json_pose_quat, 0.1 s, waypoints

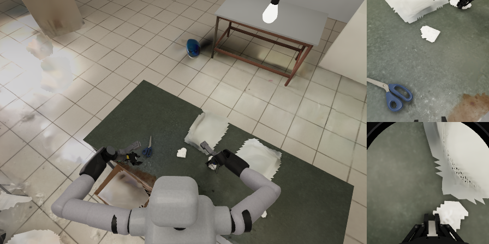R 428 -197 17, 24 15 -96, 54 -84 0, 10. L 412 282 123, 20 -51 -84, -93 -37 0, 40. Camera -84 -12 1394, 53 0 -85, -1 -100 0
{"right": {"position": [0.428, -0.197, 0.017], "rotation": [0.038, -0.951, -0.277, -0.135], "gripper": 0.010}, "left": {"position": [0.412, 0.282, 0.123], "rotation": [0.161, 0.794, -0.537, 0.236], "gripper": 0.040}}

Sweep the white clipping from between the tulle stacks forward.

{"right": {"position": [0.414, -0.165, 0.016], "rotation": [0.041, -0.950, -0.282, -0.131]}, "left": {"position": [0.412, 0.282, 0.122], "rotation": [0.161, 0.793, -0.537, 0.237]}}
